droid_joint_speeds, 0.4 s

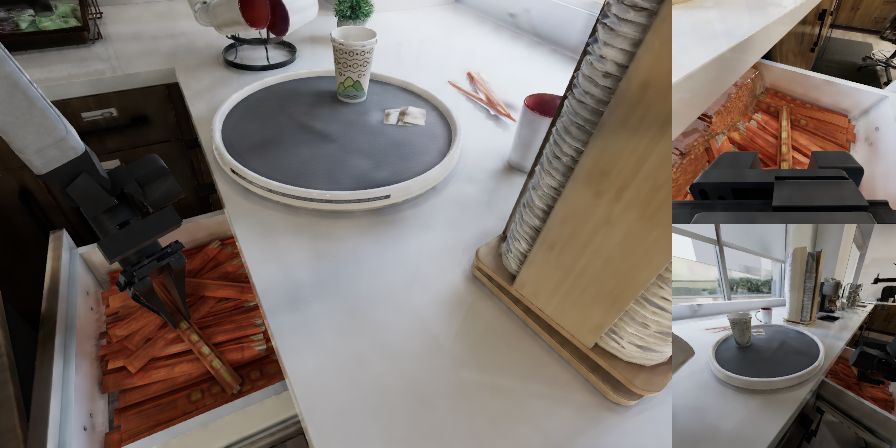R joints 0 128 50 -2 51 75, 323 -107 -110, 12 -78 -61, -99 -16 1, 19. Camera 300 -493 393, 46 56 -69, 79 -62 2

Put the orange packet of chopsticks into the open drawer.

[0.00, -0.05, -0.02, -0.02, 0.01, 0.01, 0.81]
